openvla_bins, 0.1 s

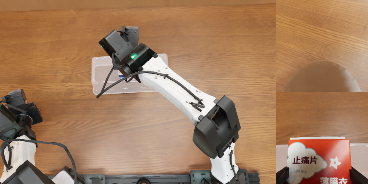R -27 -127 814, -4 -27 96, 100 -4 3, 66. L -401 52 858, -25 -42 87, 94 -32 11, 28. Camera 907, 0 -33 -94

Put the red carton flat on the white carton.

128 129 129 127 129 128 248 128 126 122 127 129 128 66
